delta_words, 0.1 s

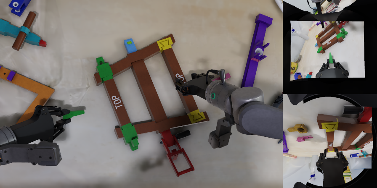R 265 780 234, -19 87 46, -93 0 -37, 39. L -35 785 130, 75 49 44, 14 53 -83, 15. Camera 848, 18 96 23, 98 -18 0

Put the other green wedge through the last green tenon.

R right 0 tipaway 0 open 1 L right 5 up 4 away 12 tipaway 7 cw 6 tipleft 4 close 15
